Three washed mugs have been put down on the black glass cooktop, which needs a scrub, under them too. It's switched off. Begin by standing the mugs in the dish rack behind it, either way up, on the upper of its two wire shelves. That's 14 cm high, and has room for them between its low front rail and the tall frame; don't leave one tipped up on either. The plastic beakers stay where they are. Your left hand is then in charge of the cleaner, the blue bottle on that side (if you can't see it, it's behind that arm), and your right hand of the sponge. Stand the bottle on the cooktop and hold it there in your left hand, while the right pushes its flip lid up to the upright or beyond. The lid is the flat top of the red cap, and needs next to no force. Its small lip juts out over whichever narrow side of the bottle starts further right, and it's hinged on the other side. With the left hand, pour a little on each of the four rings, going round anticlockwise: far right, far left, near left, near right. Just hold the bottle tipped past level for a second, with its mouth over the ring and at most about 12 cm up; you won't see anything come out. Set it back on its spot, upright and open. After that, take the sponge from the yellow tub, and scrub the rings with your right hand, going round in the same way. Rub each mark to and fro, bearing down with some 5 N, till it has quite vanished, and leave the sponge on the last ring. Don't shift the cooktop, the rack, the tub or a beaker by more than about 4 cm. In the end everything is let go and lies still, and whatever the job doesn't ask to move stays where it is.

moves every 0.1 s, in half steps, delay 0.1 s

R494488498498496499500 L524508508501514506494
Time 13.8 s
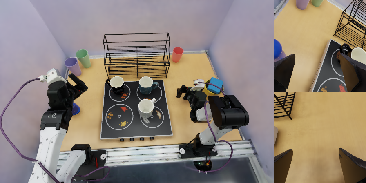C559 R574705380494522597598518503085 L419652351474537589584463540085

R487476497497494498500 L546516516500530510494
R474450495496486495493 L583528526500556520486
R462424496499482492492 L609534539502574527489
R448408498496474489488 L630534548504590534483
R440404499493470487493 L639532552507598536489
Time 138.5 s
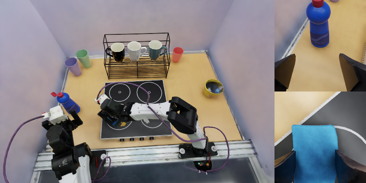C559 R455706335444573540558500581065 L408670319458524587590499544083

R490562545498500486490
R537584498491496473490
R582600452485494461490
R609604435485492458490
R631608422484492452490
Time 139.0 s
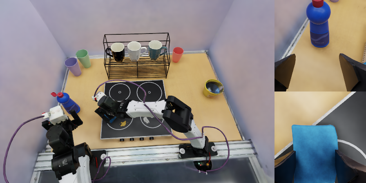C559 R451706338443571541559501581065 L408670319458524587590499544083

R644604422482494448490
R653606416482494445490
R629588428482494451490
R603564446485496461490
R568520464490496477490
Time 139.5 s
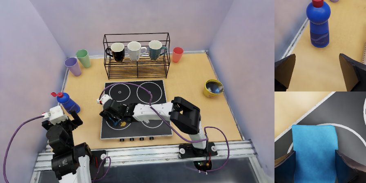C559 R458706334443571541558500581065 L408670319458524587590499544083

R542476479496498492490
R550460468498498499490
R549446460502498507490
R556456450502498507490
R555472449502498507490
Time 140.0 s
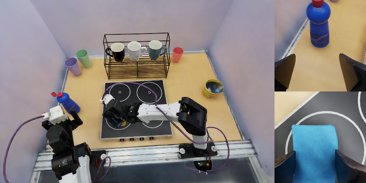C559 R466698329442570541558500582065 L408670319458524587590499544083

R540492465
R529506479
R517508491
R513506493
R513506493
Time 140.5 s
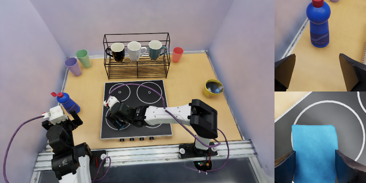C559 R468697326441570541558501582065 L408670319458524587590499544083

R515506491
R512504491
R505496494
R500492497
R500494500
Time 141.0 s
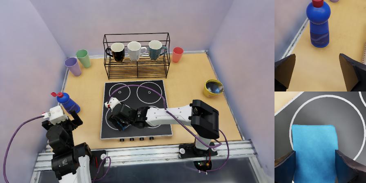C559 R470698325441570541558500582065 L408670319458524587590499544083

hold
hold
R502504501
R502504501
R500504500
R500504500
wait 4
R488528499
R477550497
R508596486493500479490
R545638474487498462490
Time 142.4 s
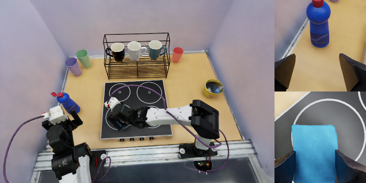C559 R468701325441569541558501582065 L408670319458524587590499544083

R575620459486496459490
R590588449488496463490
R611586435486496459490
R632588420484494452490
R639592418482492448490
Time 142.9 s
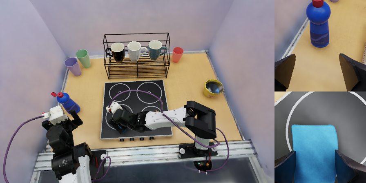C559 R473705321442569543559499581065 L408670319458524587590499544083

R642594421482492448490
R594578464486494459490
R550562504491496473490
R520554526493498477490
R505548536495498481490
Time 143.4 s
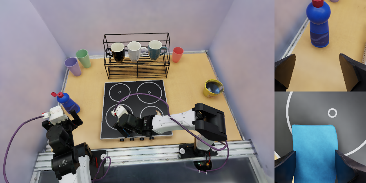C559 R477706318442571541559501581065 L408670319458524587590499544083

R492544547496498482490
R481540554498500486490
R476540557500500487490
R472542559501502488490
R516562515497498478490
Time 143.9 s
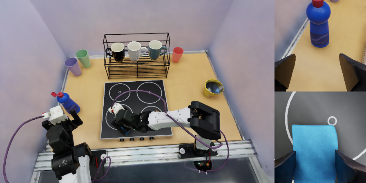C559 R473706322444574538557501582065 L408670319458524587590499544083

R562582472491496465490
R590586453489496461490
R612590440490496457490
R626586438489496456490
R638586433487496452490
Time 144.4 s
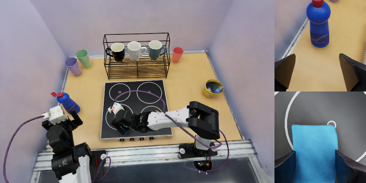C559 R474706321442570542558500581065 L408670319458524587590499544083

R597576469487496462490
R549562508491498473490
R521554532493500477490
R502548540495500481490
R489542550498500483490
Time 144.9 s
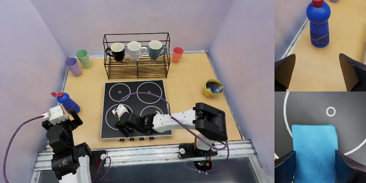C559 R478706319443572539557501582065 L408670319458524587590499544083

R480538558500502487490
R475540562501502488490
R472542562501504488490
R519564517498500476490
R566582473493498464490
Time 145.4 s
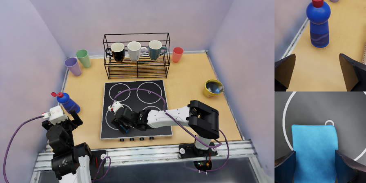C559 R473706323444574538557501582065 L408670319458524587590499544083

R594586454491496460490
R617590441489496456490
R631586439487496455490
R640586434485496451490
R620570449486496456490
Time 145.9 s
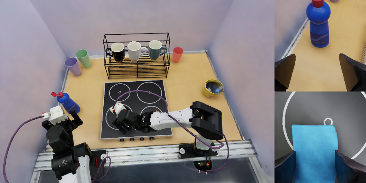C559 R477706321442570541557500582065 L408670319458524587590499544083

R591550467488498463490
R556510490493498479490
R527468508498500496490
R552458530502500501490
R570446549503500510490
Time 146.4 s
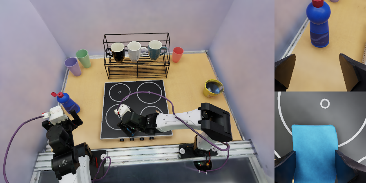C559 R483703319444573540558499581065 L408670319458524587590499544083

R597460557502498507490
R605480551
R585500528500490497490
R567512514498486493490
R537512501498486493490
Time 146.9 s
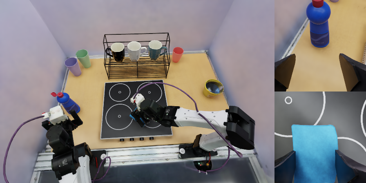C559 R502697331443568545562501578065 L408670319458524587590499544083

R518510493496486495490
R507510491498488496490
R505510491498490496490
R506510492498492496490
R504506495498494496490
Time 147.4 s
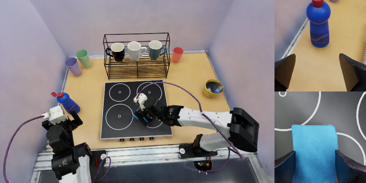C559 R503697330442569543560500580065 L408670319458524587590499544083

R504506495498494496490
R504504498
R503502500
hold
hold
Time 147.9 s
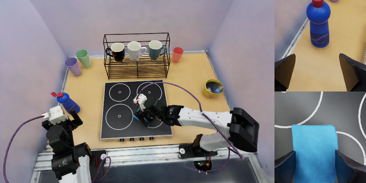C559 R504698330442570541557500582065 L408670319458524587590499544083

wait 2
R486522499
R473546499
R502584484493500487490
R539614467483500469490
R567594453483502469490
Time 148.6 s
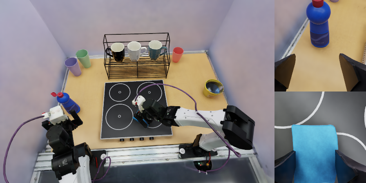C559 R504706329445574539557499582065 L408670319458524587590499544083

R583572445483502469490
R605576430481502465490
R625580420478500460490
R632584415476500456490
R632584418476500456490
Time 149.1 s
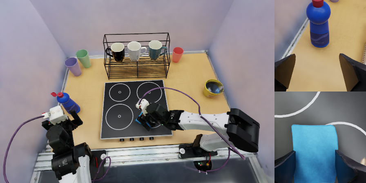C559 R509706325442571540557500582065 L408670319458524587590499544083

R583566455483502467490
R534548489489504479490
R507542511491504483490
R488532521493504487490
R477524530496504492490
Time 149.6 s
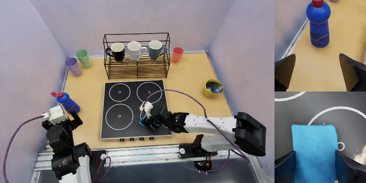C559 R512707323444574538557500582065 L408670319458524587590499544083

R464518540500504497490
R457520545
R454520550
R500500500500500500490
R500500500
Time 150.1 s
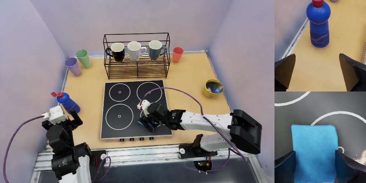C559 R510706325446576536556501583065 L408670319458524587590499544083

R511502493
R509504495
R509506492
R506508495
R505508496
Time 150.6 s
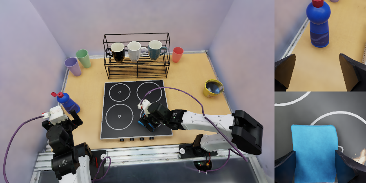C559 R511706325445575537556501583065 L408670319458524587590499544083

R505508496
R505508496
R505508496
R506506499
R506506499
R506506499
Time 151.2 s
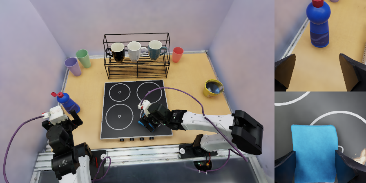C559 R511706325445575537556501583065 L408670319458524587590499544083

R504506498
R504504498
R506504499
R506504499
R506504499
R504504498
R504504498
R504504498
R504504498
R504504498
R504504498
R504504498500500497518
R504504498498500499518
R504504498498500499517
hold
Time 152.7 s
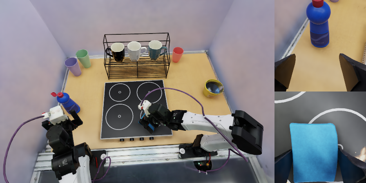C559 R512707324446575537557500582082 L408670319458524587590499544083

hold
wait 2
R496494499507498513500
R493488499516498525500
R492484501521496532500
R490482503522496530500
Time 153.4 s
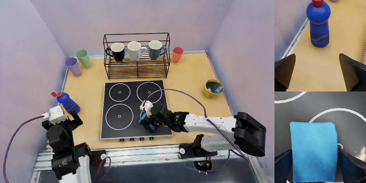C559 R513706324440569541556501583082 L408670319458524587590499544083

R486482505516496522500
R485484506512498514500
R484484505507498511500
R484484505507498508500
R484484505505498506500
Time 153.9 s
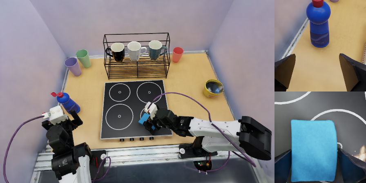C559 R513706324435562544556500583082 L408670319458524587590499544083

R484484505505498506500
R485484506505498506500
R486486505505498506500
R486486505505498506500
R488486506504500505500
R492490504
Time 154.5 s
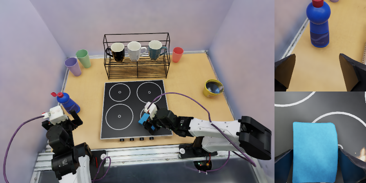C559 R512705324434560544555500583082 L408670319458524587590499544083

R496494505
R498494503
R498494503
R498494503
R498496503
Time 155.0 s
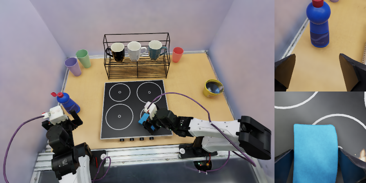C559 R511705324434560545556500583082 L408670319458524587590499544083

R499496502
R497494500
R497496500
R497496500
R497496500
R497496500
R497496500
R497496500
R497492500
R497490500
R500492500500498500460
R501498498498498499460
R504502498498500499460
R504502498498500499460
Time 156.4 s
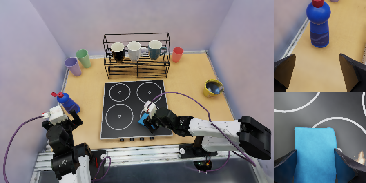C559 R510704325433559545556500583065 L408670319458524587590499544083

R504502498498500499460
R504502498498498499460
R503520502495502494490
R502538507491506485490
R485532519493504489490
R472524526495504494490
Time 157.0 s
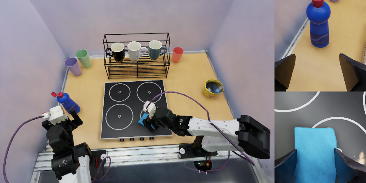C559 R509704326435561544556499583065 L408670319458524587590499544083

R467522533
R466522534
R520558498489502481490
R576594458480500464490
R606600438479500461490
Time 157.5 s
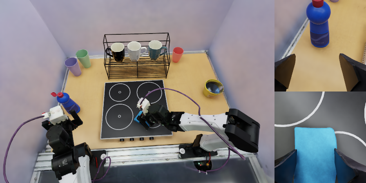C559 R504704329435562544556500583066 L408670319458524587590499544083

R626606426477500457490
R637604421477502454490
R640608421476502453490
R575570465485502473490
R514532508493504492490
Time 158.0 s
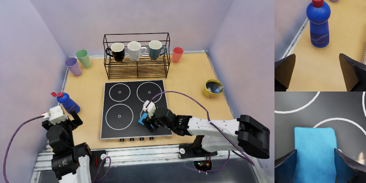C559 R512704324435561545556500583065 L408670319458524587590499544083

R486530527495504494490
R468522538
R460518542
R456518544
R516558499492500484490
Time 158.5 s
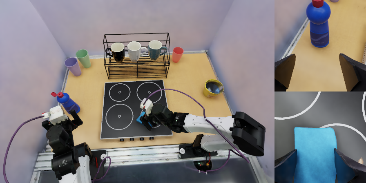C559 R505704329436563544557501582066 L408670319458524587590499544083

R574596456481498465490
R603600438481498463490
R623604426479498458490
R636604423479500456490
R638608420477500454490
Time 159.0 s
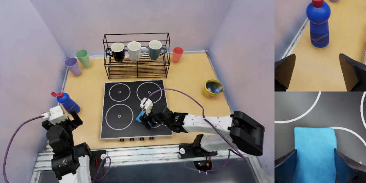C559 R509704327434560545557501582066 L408670319458524587590499544083

R574570464486502472490
R512532507495504491490
R486530527496504492490
R468520538498502496490
R460516542
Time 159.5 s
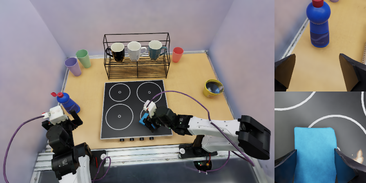C559 R510704327436563544557500582066 L408670319458524587590499544083

R457518545
R514556501492500484490
R573596458481500465490
R602598440481500463490
R622604427479500458490
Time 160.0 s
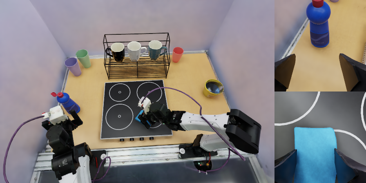C559 R506704330435562544557501582066 L408670319458524587590499544083

R634602424477500457490
R637608421476500453490
R611582442479500461490
R583558461483502469490
R550510488494502485490
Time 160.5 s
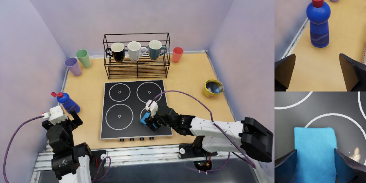C559 R515704325436563544557500582066 L408670319458524587590499544083

R519466512503502502490
R542460537504514505490
R563456562505526509490
R572472561505526506490
R568492543502520501490
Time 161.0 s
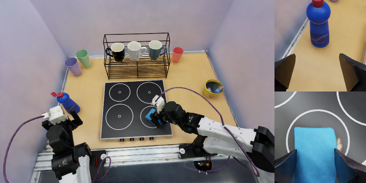C559 R524696334440558555568500573066 L408670319458524587590499544083

R539510515498506496490
R520518498496498495490
R506518489495496496490
R505516491497496498490
R503514492
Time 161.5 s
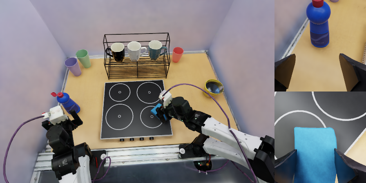C559 R529696336443559557571500570066 L408670319458524587590499544083

R502514494
R502514494
R502514494
R504512495
R501508498
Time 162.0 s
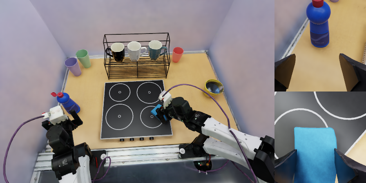C559 R529697335443560556570500571065 L408670319458524587590499544083

hold
hold
hold
R477508520498500499490
R457518540
R451528550
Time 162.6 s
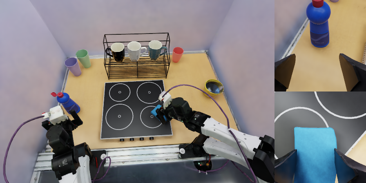C559 R528700336443561555570500571065 L408670319458524587590499544083

R450522558
R500500500500500500490
R500500500
R498504503
R499502502
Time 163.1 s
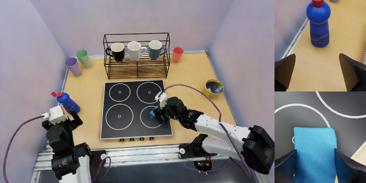C559 R528704337446565553570500572066 L408670319458524587590499544083

hold
hold
hold
hold
hold
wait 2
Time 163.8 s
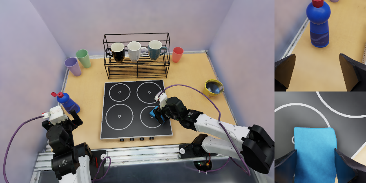C559 R528705337446566553570500572066 L408670319458524587590499544083

hold
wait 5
R528534474489500489490
R556572447477502474490
R569580434474502472490
R578586422469502468490
